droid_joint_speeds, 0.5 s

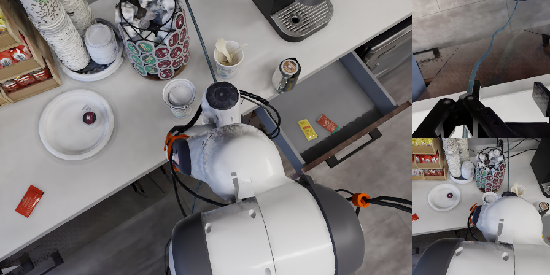R joints -2 7 -17 -153 7 161 -13, 396 -143 46, 1 0 -100, 20 98 0, 65. Camera 163 25 1086, 23 -13 -96, -49 -87 0

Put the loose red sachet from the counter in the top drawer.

[0.17, -0.05, 0.12, 0.00, -0.10, -0.05, 0.55, 0.26]
